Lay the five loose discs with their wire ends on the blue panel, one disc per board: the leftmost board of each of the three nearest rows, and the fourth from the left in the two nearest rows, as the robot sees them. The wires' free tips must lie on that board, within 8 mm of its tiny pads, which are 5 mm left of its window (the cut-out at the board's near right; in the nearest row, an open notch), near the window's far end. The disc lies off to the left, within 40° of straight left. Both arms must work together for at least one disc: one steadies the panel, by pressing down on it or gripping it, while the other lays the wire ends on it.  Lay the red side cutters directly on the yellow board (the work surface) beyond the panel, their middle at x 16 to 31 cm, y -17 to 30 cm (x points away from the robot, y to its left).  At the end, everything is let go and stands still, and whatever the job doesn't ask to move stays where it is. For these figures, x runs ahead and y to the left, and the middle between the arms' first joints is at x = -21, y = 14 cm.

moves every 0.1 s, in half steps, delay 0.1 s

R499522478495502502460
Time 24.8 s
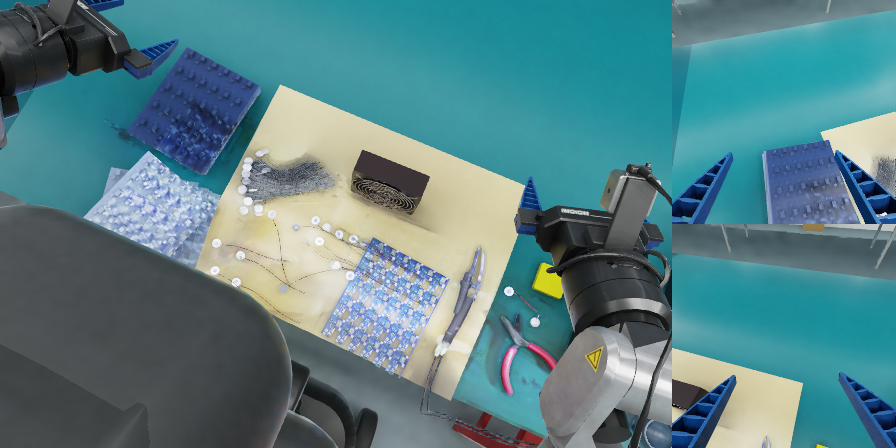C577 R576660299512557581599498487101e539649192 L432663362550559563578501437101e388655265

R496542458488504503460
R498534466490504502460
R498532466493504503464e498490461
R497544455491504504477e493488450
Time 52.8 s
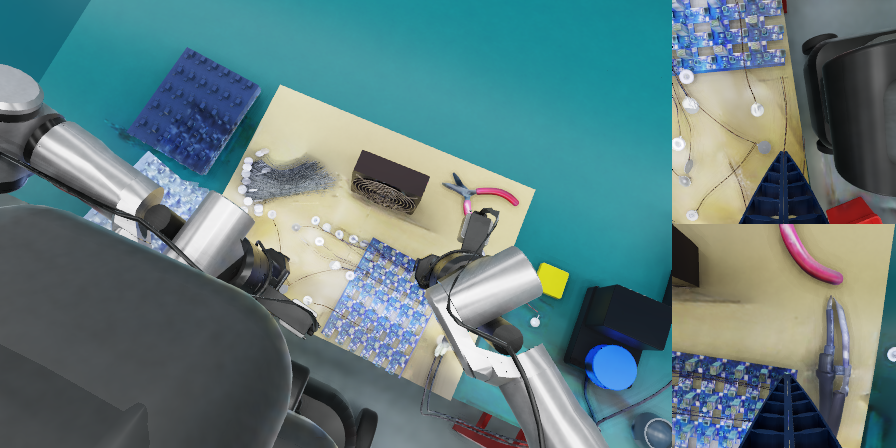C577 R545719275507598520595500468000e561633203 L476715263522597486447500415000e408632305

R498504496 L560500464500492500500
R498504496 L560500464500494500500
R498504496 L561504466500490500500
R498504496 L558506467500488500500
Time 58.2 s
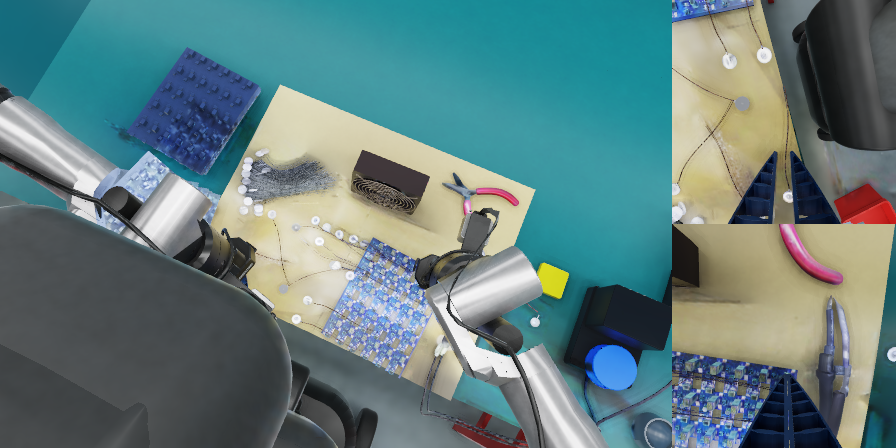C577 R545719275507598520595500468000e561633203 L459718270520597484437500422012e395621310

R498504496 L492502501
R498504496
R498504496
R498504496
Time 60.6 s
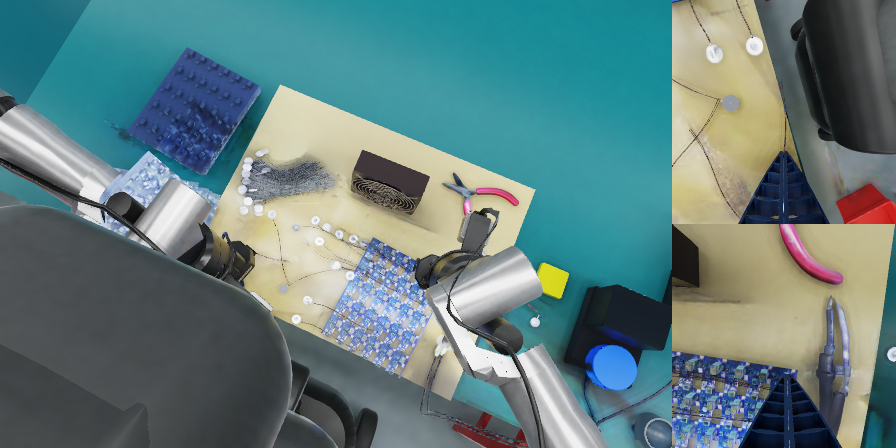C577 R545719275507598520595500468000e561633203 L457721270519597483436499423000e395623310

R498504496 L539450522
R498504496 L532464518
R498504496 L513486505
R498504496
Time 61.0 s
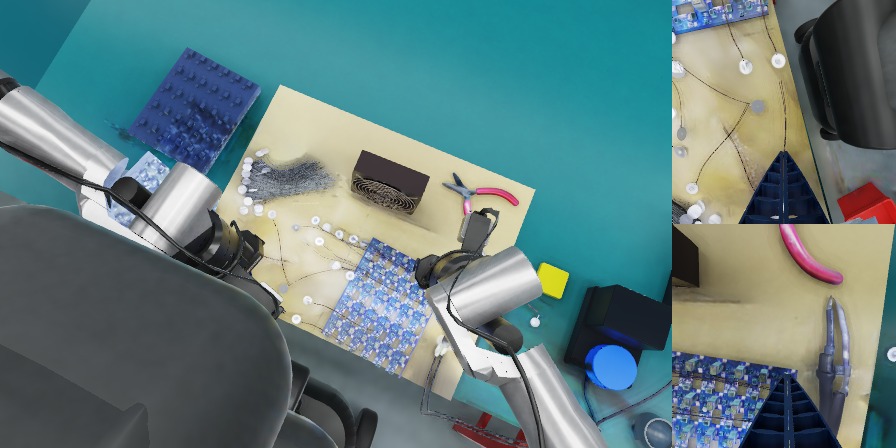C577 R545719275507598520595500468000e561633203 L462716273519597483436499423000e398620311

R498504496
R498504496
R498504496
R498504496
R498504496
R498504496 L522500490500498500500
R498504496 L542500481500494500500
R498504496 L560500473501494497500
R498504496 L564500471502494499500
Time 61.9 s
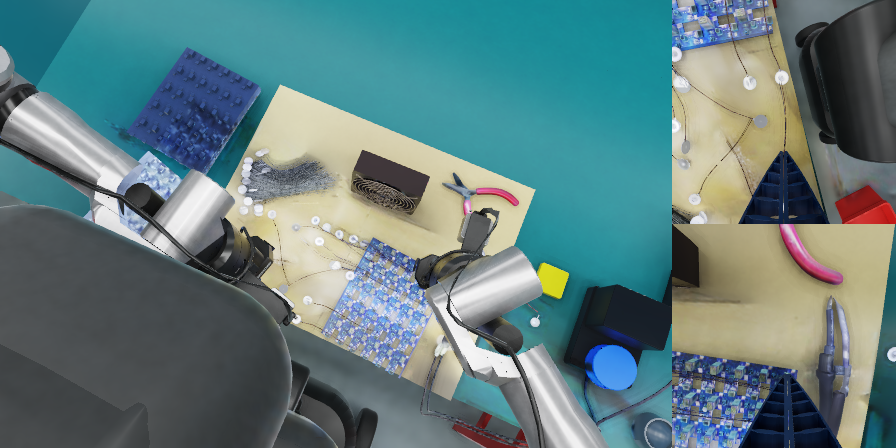C577 R545719275507598520595500468000e561633203 L469715269520597484438500421000e404623311

R498504496 L551500477
R498504496 L543504483500494500500
R498504496 L541510484500492500500e530530480
R498504496 L531520486e519530478
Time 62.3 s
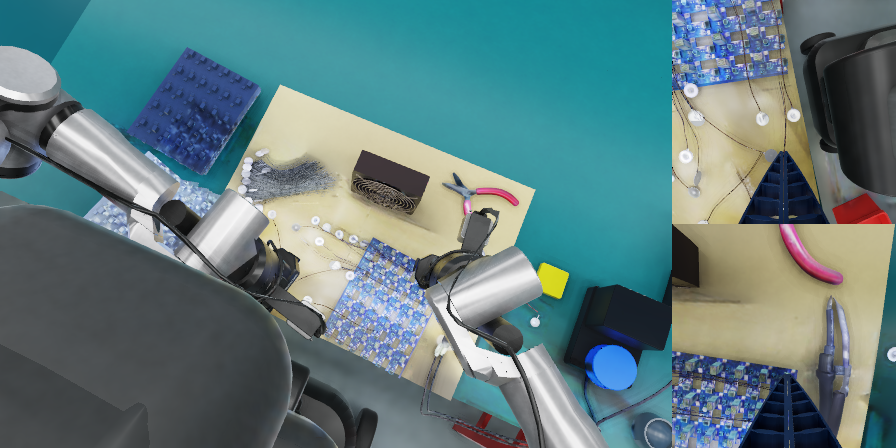C577 R545719275507598520595500468000e561633203 L479716265520597485442500419000e412628308

R498504496 L514530492
R498504496 L503530497
R498504496 L498524496
R498504496 L499518498
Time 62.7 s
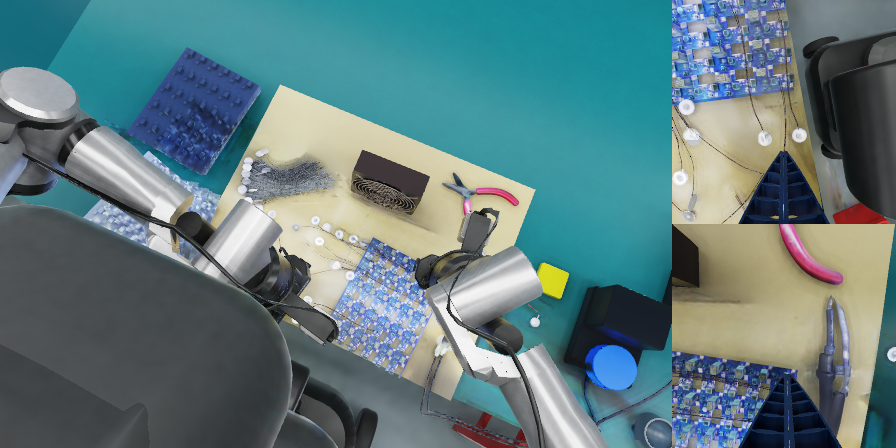C577 R545719275507598520595500468000e561633203 L481720264521597485442500419000e414631305

R498504496 L500512500
R498504496 L499506498500500500514
R498504496 L499504498500500500513
R498504496 L499504498500500500509
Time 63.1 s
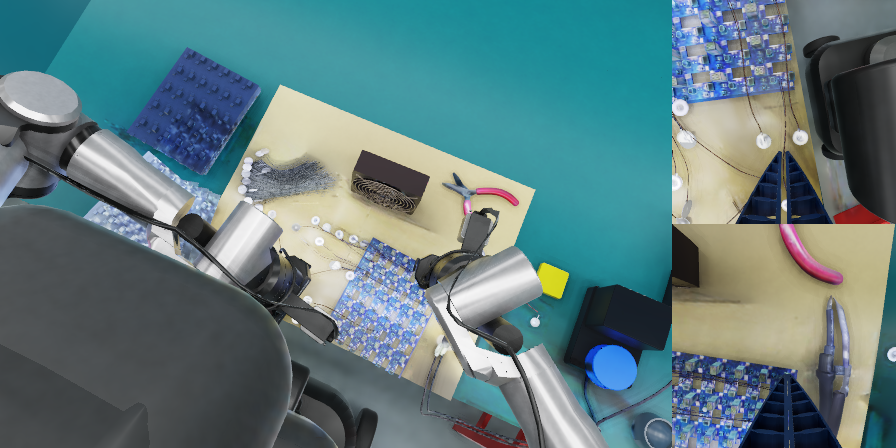C577 R545719275507598520595500468000e561633203 L481722264521597485442500419008e414632305

R498504496
R498504496
R498504496
R498504496 L500494500
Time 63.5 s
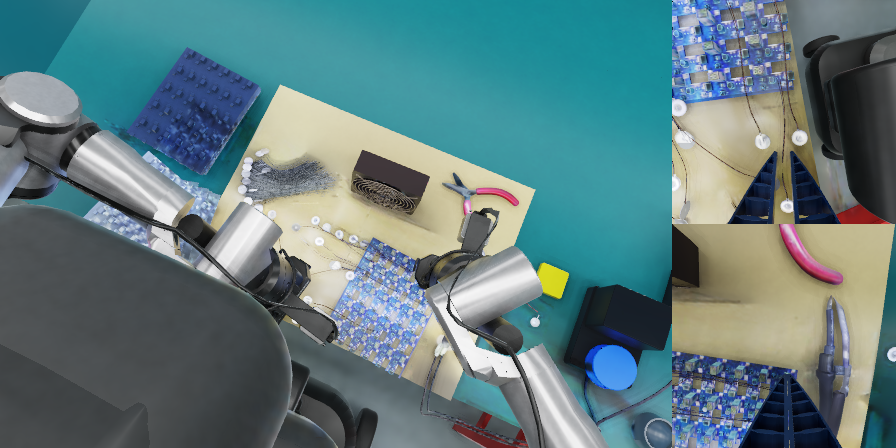C577 R545719275507598520595500468000e561633203 L480722264521597485442500419013e414632305

R498504496 L500486500
R498504496 L500472500
R498504496 L500462504
R498504496 L502474504
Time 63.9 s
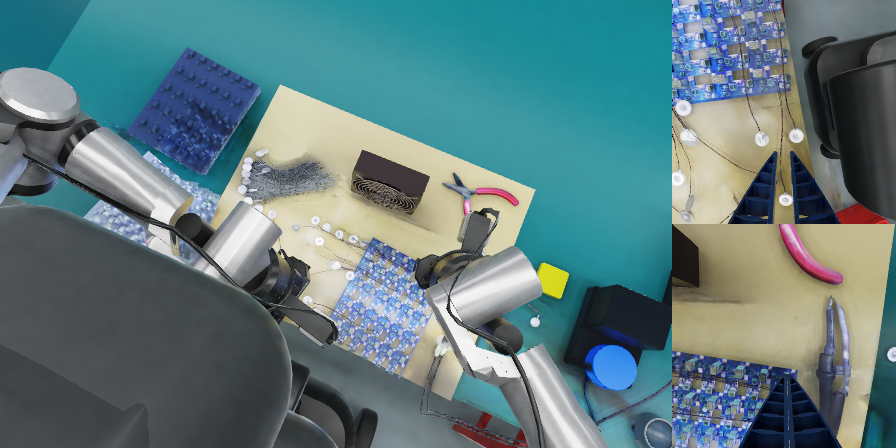C577 R545719275507598520595500468000e561633203 L480718263521597485442500419013e414631306

R498504496 L502492504
R498504496
R498504496
R498504496
R498504496
R498504496
R498504496
R498504496 L494500527500508500500
R498504496 L490500551500516500500
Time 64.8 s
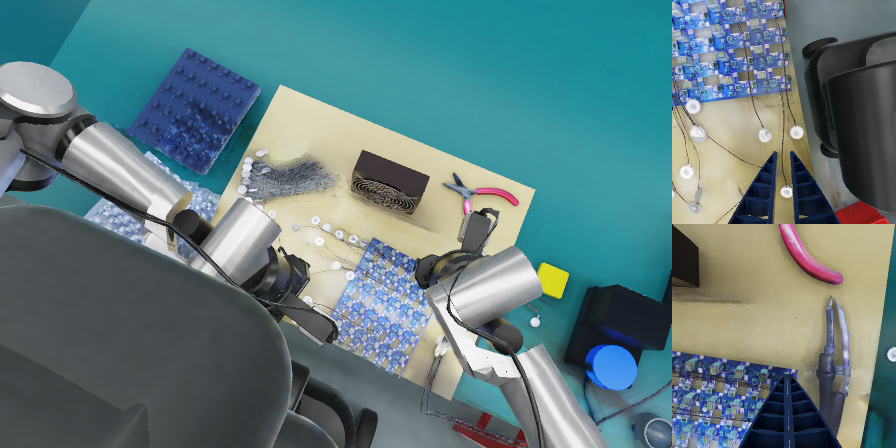C577 R545719275507598520595500468000e561633203 L480717264521597484440500420013e414629307

R498504496 L488502567502516499500
R498504496 L489502562500518500500
R498504496 L491504557501518502500
R498504496 L493504552503516501500
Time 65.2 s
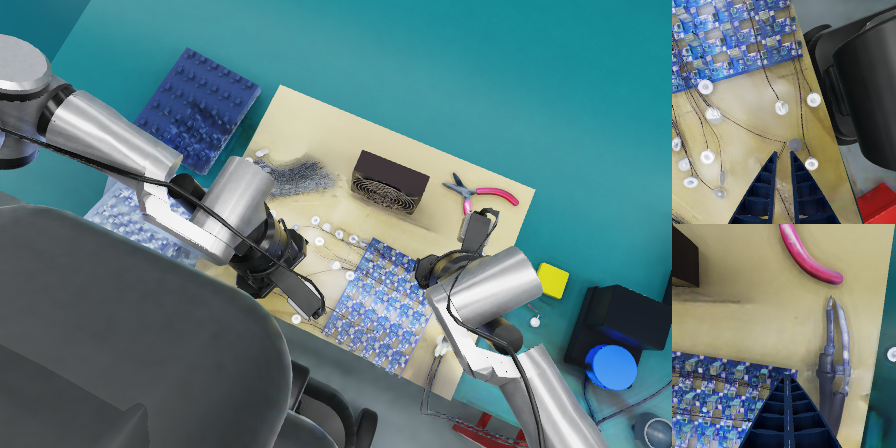C577 R545719275507598520595500468000e561633203 L477717277518597481429500430013e411623311

R498504496 L492502541500518500500
R498504496 L492502536500518500500
R498504496 L494504531500518500500e495496502
R498504496 L494504527500518500500e496498502
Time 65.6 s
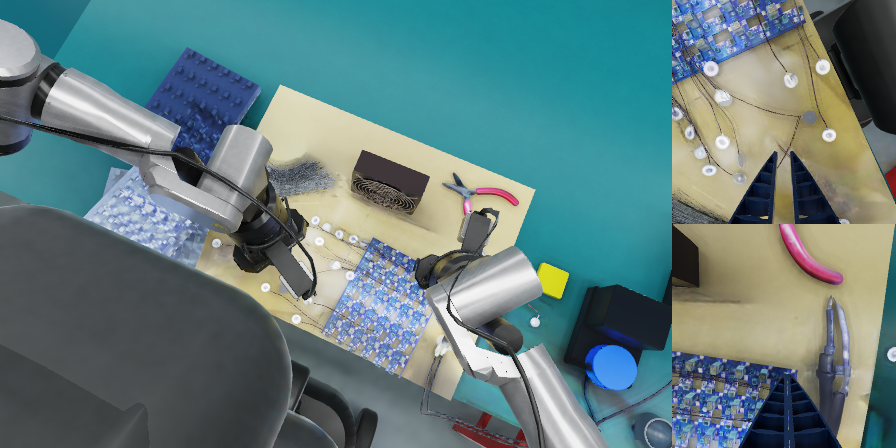C577 R545719275507598520595500468000e561633203 L476717284515597479419500442013e411619313

R498504496 L495502522500516500500
R498504496 L495500522500518500500
R498504496 L496502520500518500500
R498504496 L497502517503518501500
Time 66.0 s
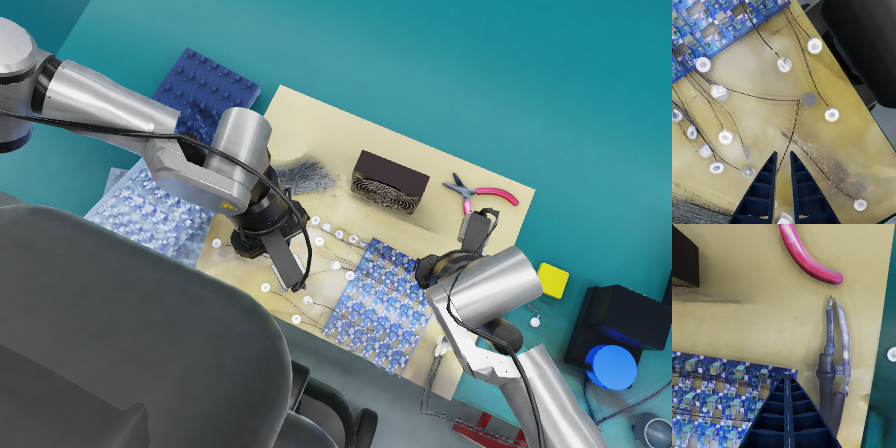C577 R545719275507598520595500468000e561633203 L475717288512596477412500453013e411618313

R498504496 L497502512501520502500
R498504496 L498502510500520500500
R498504496 L497502512500518500500
R498504496 L496502511500518500500
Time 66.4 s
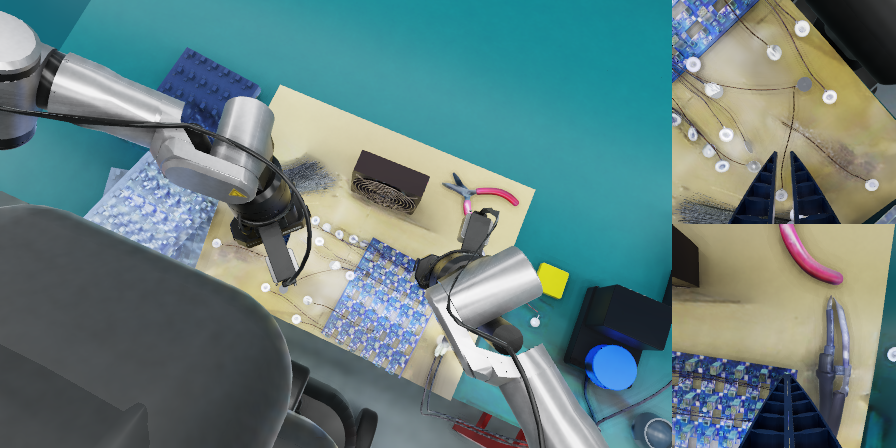C577 R545719275507598520595500468000e561633203 L475717290509597476406500465013e412617313

R498504496 L499502507500510500500
R498504496 L498502505501512502500
R498504496 L499502507501518502500
R498504496 L500502504500512500500
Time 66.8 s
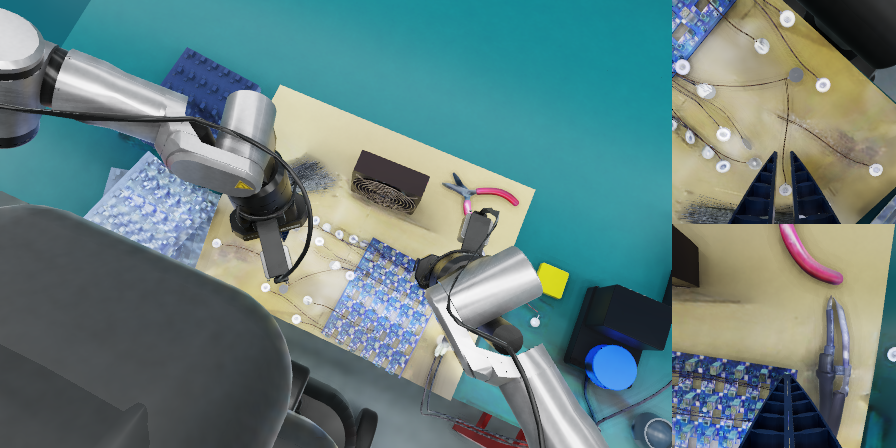C577 R545719275507598520595500468000e561633203 L474717292506597475403500475013e414617314

R498504496
R498504496
R498504496
R498504496
R498504496
R498504496
R498504496
R498504496
R498504496 L501510497
R498504496 L499518494
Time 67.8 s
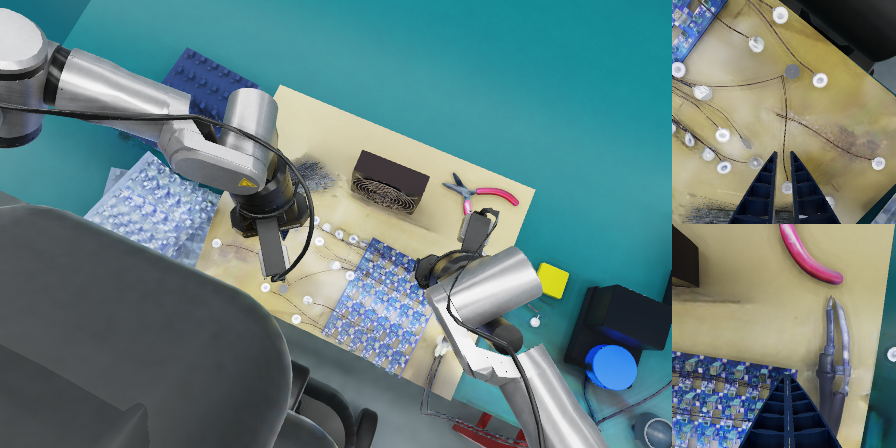C577 R545719275507598520595500468000e561633203 L474718292505597475402500478013e415617313

R498504496 L498522495
R498504496 L499520498
R498504496 L501514502
R498504496 L501510502
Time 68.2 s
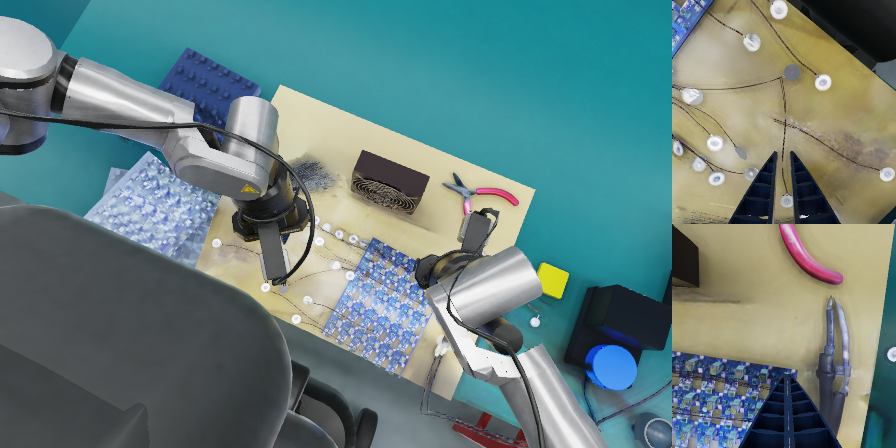C577 R545719275507598520595500468000e561633203 L474722291505597475402500478013e415619312

R498504496 L500504500500498500488
R498504496 L500502500500498500488
R498504496
R498504496
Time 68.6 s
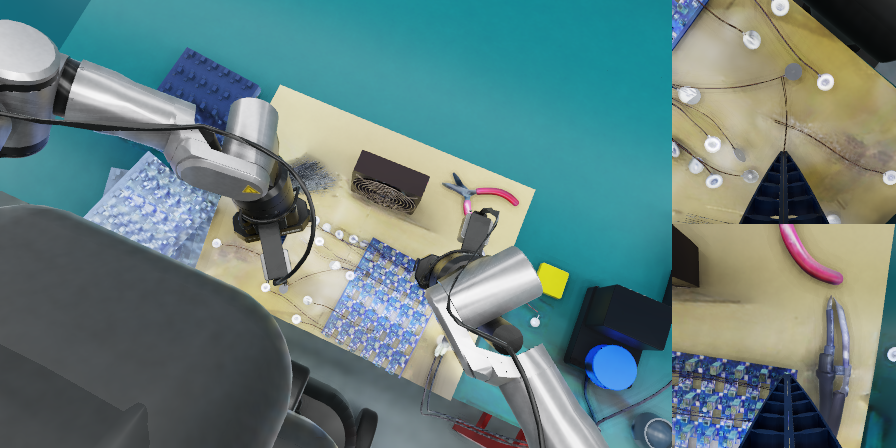C577 R545719275507598520595500468000e561633203 L474723291505597475403500477000e415620312

R498504496
R498504496
R498504496 L500490500
R498504496 L500482500
R498504496 L502464490
R498504496 L507450477
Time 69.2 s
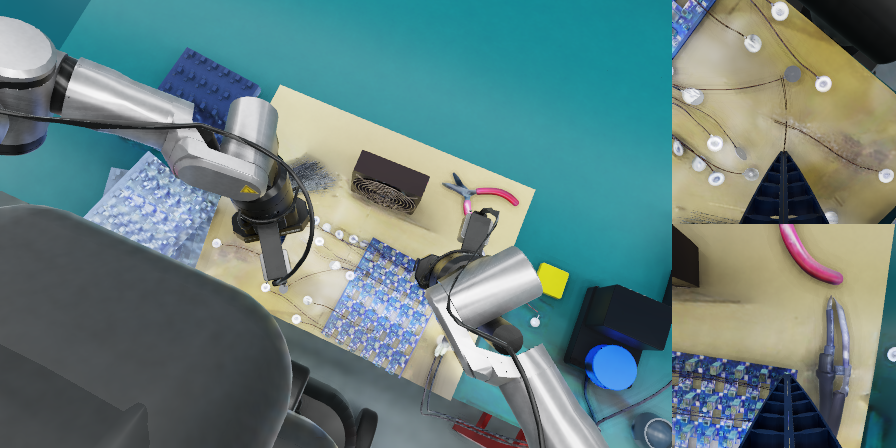C577 R545719275507598520595500468000e561633203 L474720291505597475403499477000e415619313

R498504496 L507466486
R498504496 L504488498
R498504496 L499498503
R498504496
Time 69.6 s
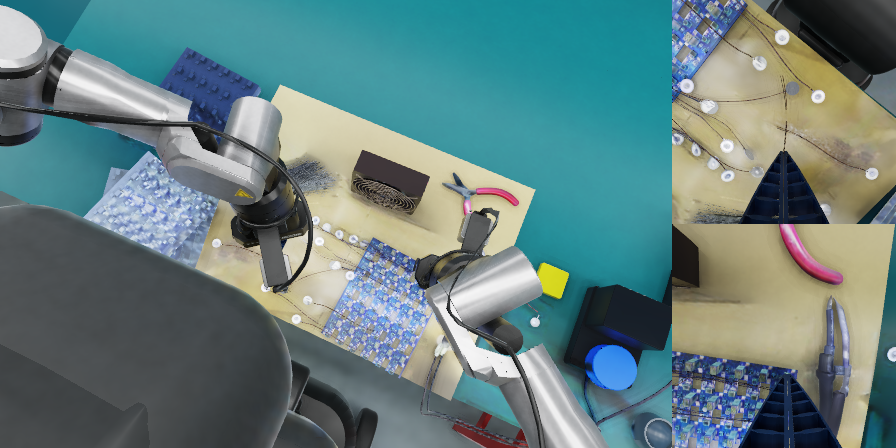C577 R545719275507598520595500468000e561633203 L475715288506597475403500477000e415616314

R498504496
R498504496
R498504496
R498504496
R498504496 L507500497500486500500
R498504496 L514500492500472500500
R498504496 L520500486499468498500
R498504496 L524500485499466498500
R498504496 L525500482500466500500
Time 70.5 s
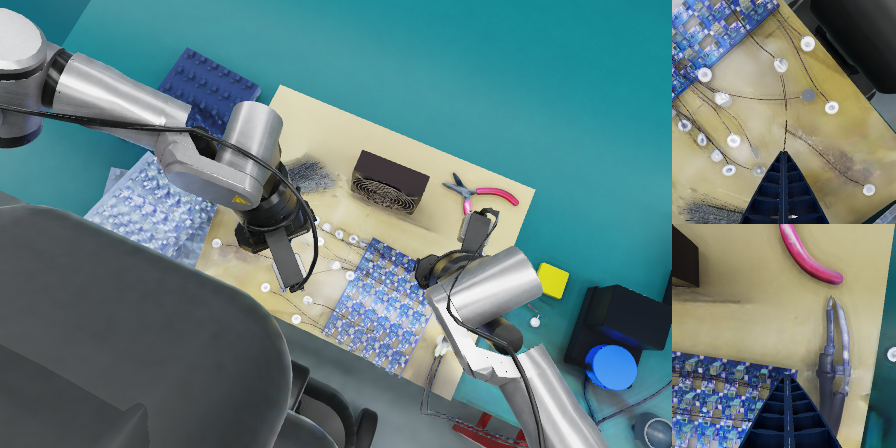C577 R545719275507598520595500468000e561633203 L478715287511597478411500454000e414617313

R498504496 L526500480499468498500
R498504496 L524500480499470498500
R498504496 L524500480497468499500
R498504496 L524500480497468499500e502526486
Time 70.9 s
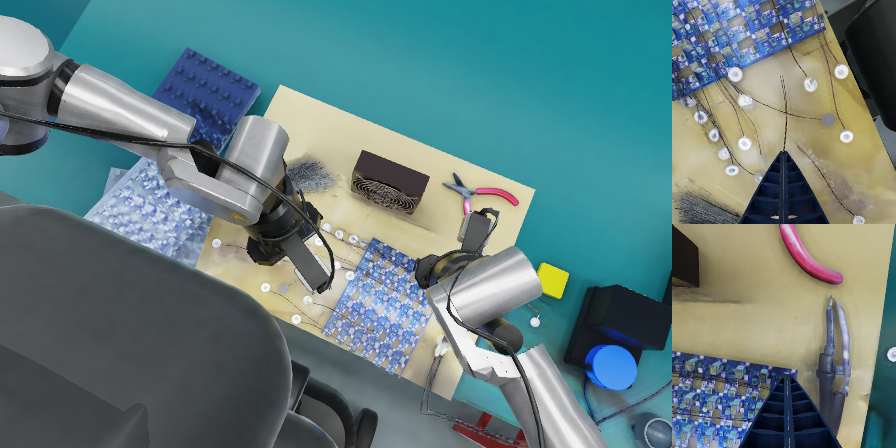C577 R545719275507598520595500468000e561633203 L483715284517597481425500434000e415620312

R498504496 L523500483500468500500e502528486
R498504496 L520504482500468500500
R498504496 L519506483499468498500
R498504496 L512520488497482499500
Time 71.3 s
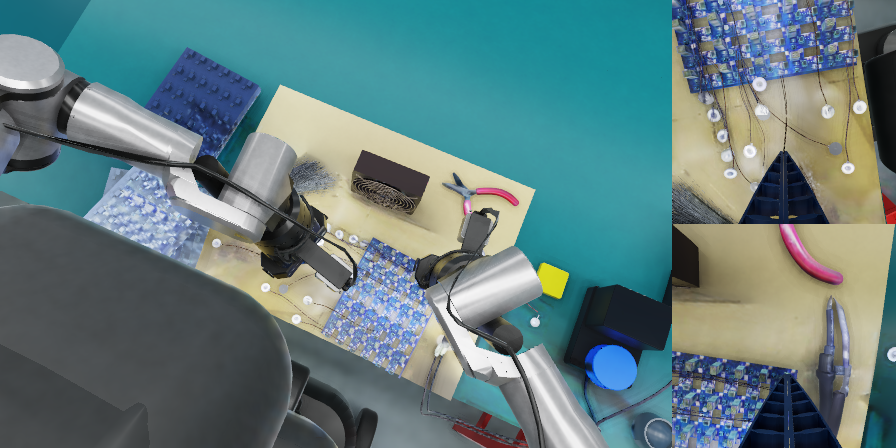C577 R545719275507598520595500468000e561633203 L487716282521597486444500417000e416625310

R498504496 L510532489
R498504496 L504530494
R498504496 L499524494
R498504496 L499518498
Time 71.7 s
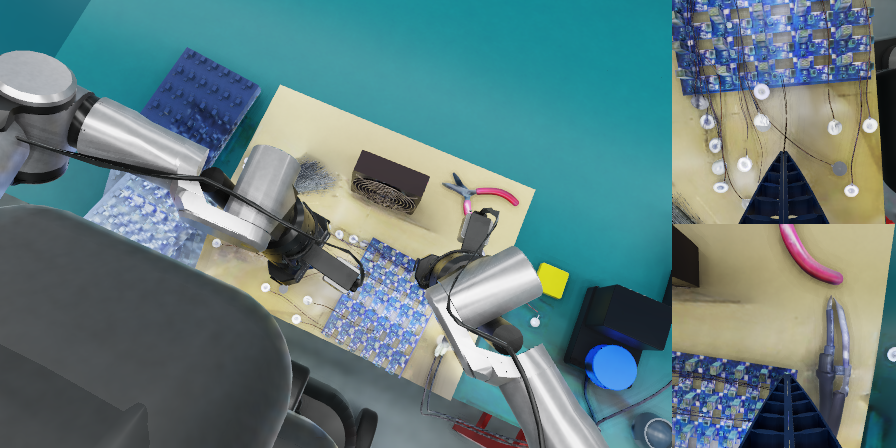C577 R545719275507598520595500468000e561633203 L489721281522597486446500416000e417628308

R498504496 L499512498
R498504496 L501506497500500500514
R498504496 L500504496500500500513
R498504496 L498504496500500500509
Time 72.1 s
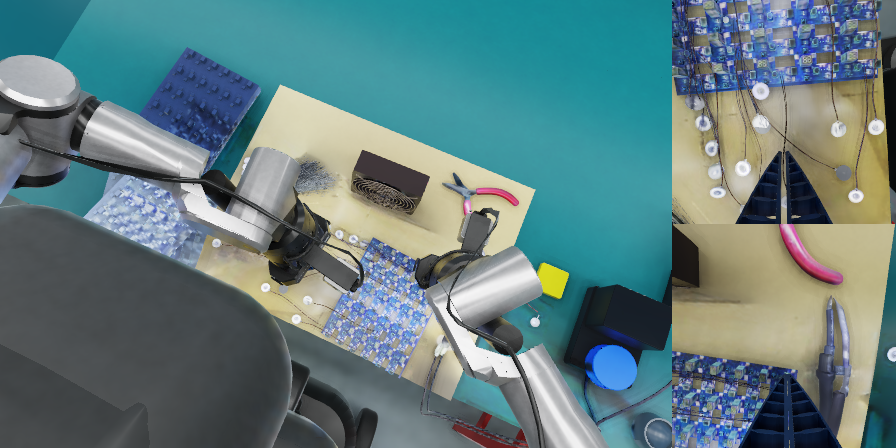C577 R545719275507598520595500468000e561633203 L489722281522597486446500416012e417628307

R498504496 L498504496
R498504496 L500502496
R498504496
R498504496 L500494500
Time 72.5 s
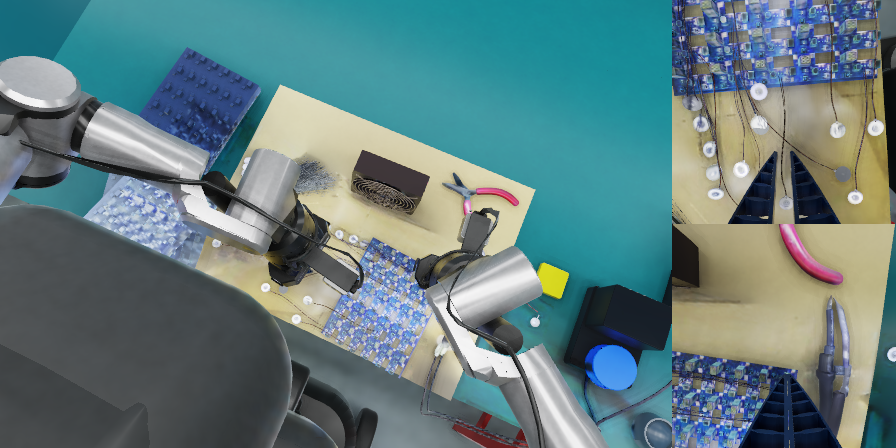C577 R545719275507598520595500468000e561633203 L489722281522597486445500416013e417628307

R498504496 L500488500
R498504496 L499472503
R498504496 L500462504
R498504496 L502474504
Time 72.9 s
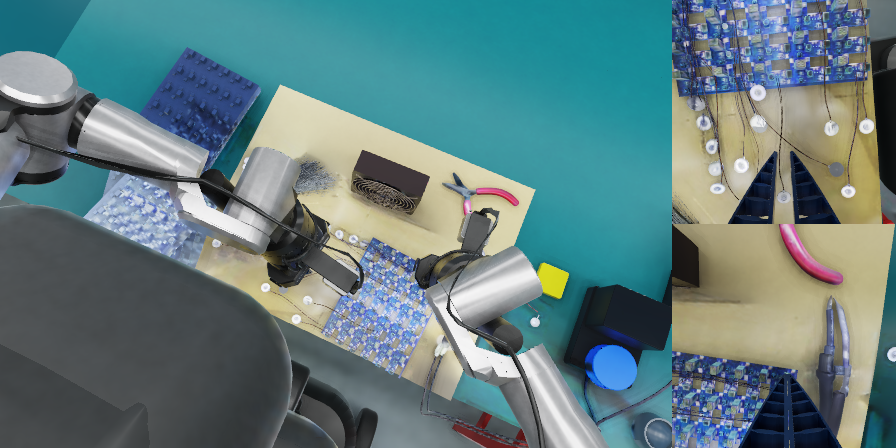C577 R545719275507598520595500468000e561633203 L489718280522597486445500416013e417627308

R498504496 L502492504e497504497
R498504496 Le496508495
R498504496
R498504496
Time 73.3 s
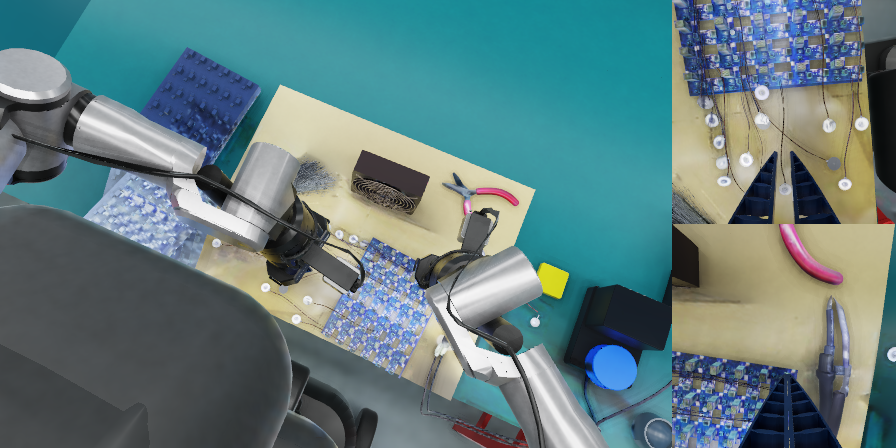C577 R545719275507598520595500468000e561633203 L489717280522597486446500416013e415627308

R498504496
R498504496
R498504496
R498504496
R498504496
R498504496
R498504496 L474500505500496500500
R498504496 L449502512500494500500
R498504496 L437504515499492503500
R498504496 L440504512498492501500
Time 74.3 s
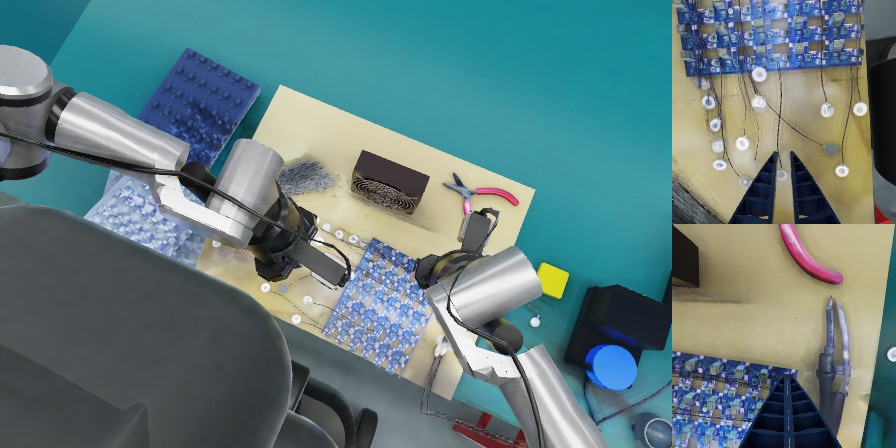C577 R545719275507598520595500468000e561633203 L481717283522597487449500414013e409626309

R498504496 L449502510500492500500
R498504496 L451504509500492500500
R498504496 L462502504500492500500
R498504496 L465502505498492501500
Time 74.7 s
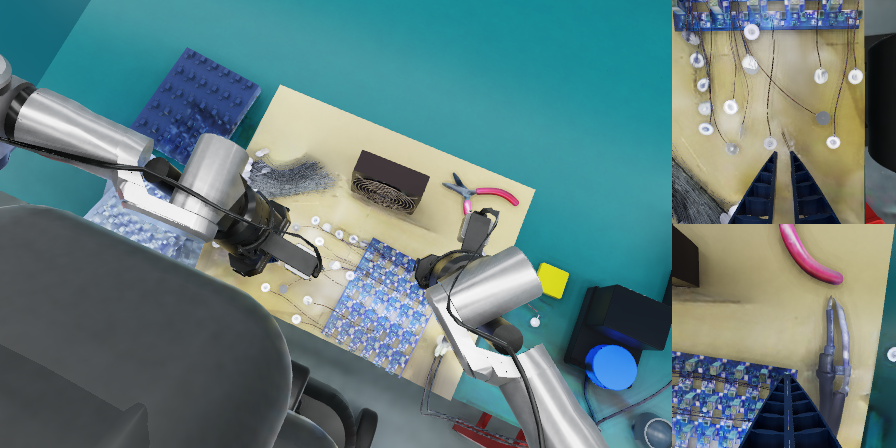C577 R545719275507598520595500468000e561633203 L472717285523597489454501411013e399625309

R498504496 L473500503498494501500
R498504496 L474502505500492500500e469504490
R498504496 L481500502500492500500e473506488
R498504496 L480500500498492501500
